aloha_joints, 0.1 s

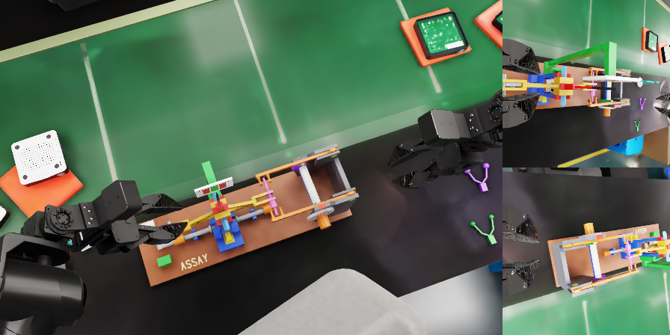R joints -79 -96 93 -126 -35 23 52, 328 -301 207, 9 49 -87, 99 -17 0, 23. L joints -18 49 -23 -127 7 47 -71, 375 97 214, 1 -70 -72, -100 -2 0, 24. Camera 153 38 1142, 28 -9 -96, -32 -95 0
[-0.310, 0.848, -0.399, -2.212, 0.121, 0.813, -1.234, 0.26, -1.373, -1.673, 1.631, -2.191, -0.607, 0.397, 0.916, 0.25]

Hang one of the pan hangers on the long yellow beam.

[-0.372, 0.927, -0.456, -2.029, 0.060, 0.692, -1.252, 0.26, -1.373, -1.673, 1.631, -2.191, -0.607, 0.397, 0.916, 0.26]
